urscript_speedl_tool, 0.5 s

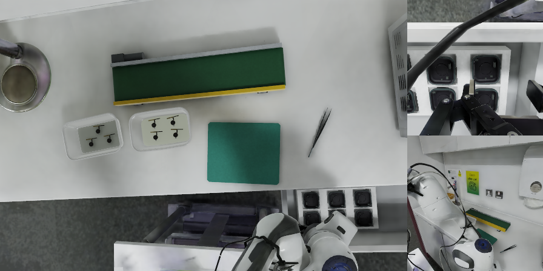R 150 1001 -276, -1 100 -1, -100 -1 -8, 68. Camera 917, -17 99 -1, 99 17 0

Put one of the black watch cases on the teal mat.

speedl(in_tool([0.002, -0.001, 0.003, 0.00, 0.00, 0.00]), a=5)
rq_move(57)
